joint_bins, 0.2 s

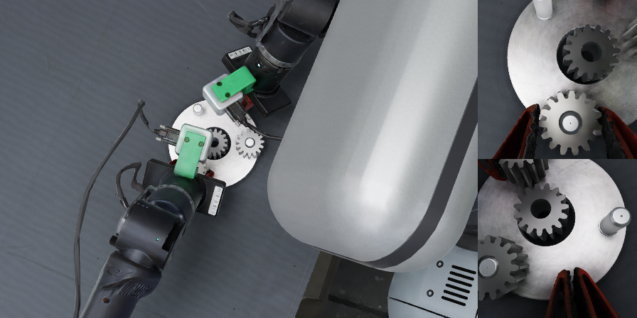R joints -3 134 -42 -63 -63 41, 281 -96 20, 26 48 -84, 83 -56 -7, 0. L joints -8 151 -57 39 65 -9, 303 13 29, 4 -47 -88, -100 -7 0, 42. Camera 189 119 960, 6 -16 -99, -93 -36 0

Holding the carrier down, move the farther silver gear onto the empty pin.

128 128 128 128 128 128 0 126 128 129 126 128 127 83
